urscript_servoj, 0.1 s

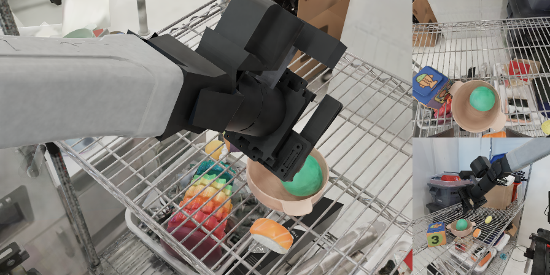R joints -2 126 96 -14 0 1, 564 -16 152, 72 -2 -69, -4 -100 -1, 73. Camera 235 -228 605, 47 47 -75, 71 -71 0
servoj([-0.0287, 2.1983, 1.6805, -0.2403, 0.0045, 0.0101])
rq_move(4)

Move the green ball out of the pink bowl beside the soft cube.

servoj([-0.0353, 2.2801, 1.7293, -0.2316, -0.0070, -0.0002])
